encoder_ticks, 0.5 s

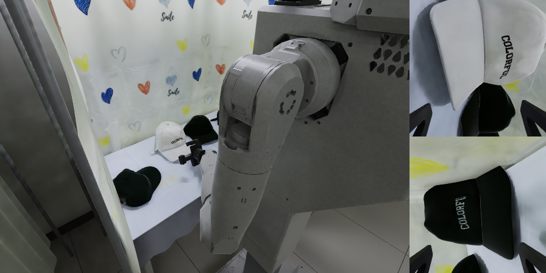R joints 7 -19 1 81 -116 22 -5, 586 -444 73, 84 -39 -37, -34 16 -93, 89. L joints -1 10 -36 -85 104 -30 -8, 570 1 85, 93 -7 -37, 37 -2 93, 89. Torso joints -186. Base. Camera -225 520 826, 65 -51 -56, -62 -79 0
2128,1833,2061,2975,724,2297,1995,89,2041,2157,1639,1083,3237,1709,1956,89,-186,0,0,2048

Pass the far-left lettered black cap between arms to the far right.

2119,1838,2062,2947,724,2291,2015,49,2049,2150,1639,1116,3243,1715,1978,49,-186,0,0,2048
